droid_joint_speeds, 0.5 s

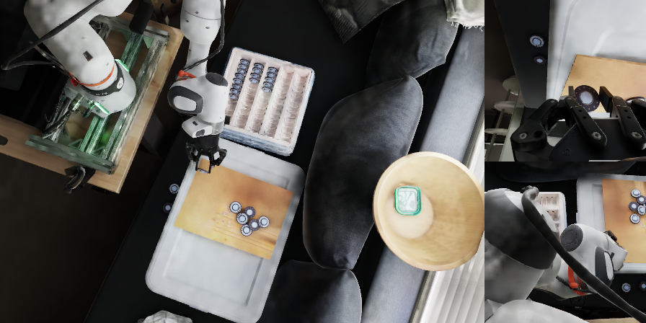R joints 62 68 -30 -147 36 185 88, 333 -109 -138, 6 -65 -76, 99 15 -5, 41. Camera 553 -318 1200, -7 20 -98, 94 34 0

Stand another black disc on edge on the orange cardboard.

[0.00, 0.00, 0.00, 0.00, 0.02, 0.00, -0.02, 0.98]
